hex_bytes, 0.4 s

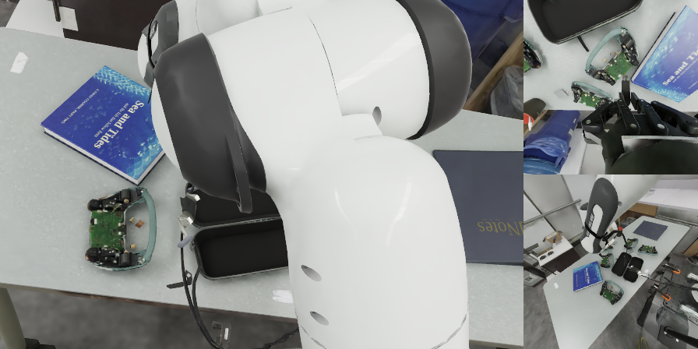R 43 746 690, 2 97 26, -100 0 5, 18. Camera 888, 15 82 55, 98 -18 0

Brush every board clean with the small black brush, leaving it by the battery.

7687BA846804813854FFF
